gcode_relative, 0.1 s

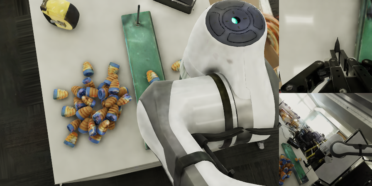R 626 21 38, 0 -1 -100, -13 99 -1, 13. Camera 462 148 700, 26 -2 -97, -8 -100 0

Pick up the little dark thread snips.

G91 G1 X19.7 Y16.0 Z2.5 A0.0 B0.0 C0.0 S4.4
